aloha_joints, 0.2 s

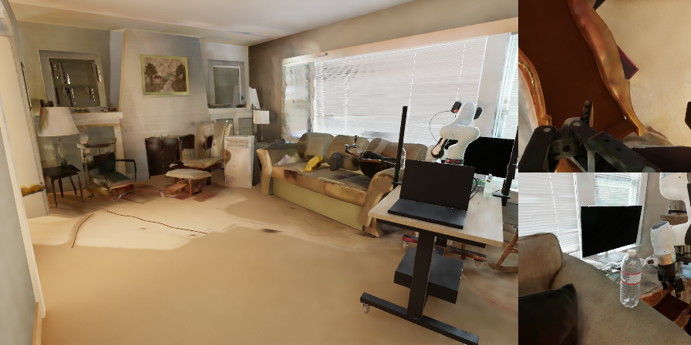R joints -7 47 23 -144 -57 163 25, 229 192 57, -32 -2 -95, -69 69 22, 88. Camera -2720 -219 770, 77 60 -23, 61 -79 0
[-0.123, 0.823, 0.406, -2.520, -1.002, 2.840, 0.432, 1.00]

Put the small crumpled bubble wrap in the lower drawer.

[-0.274, 0.587, 0.350, -2.659, -1.036, 2.905, 0.329, 1.00]
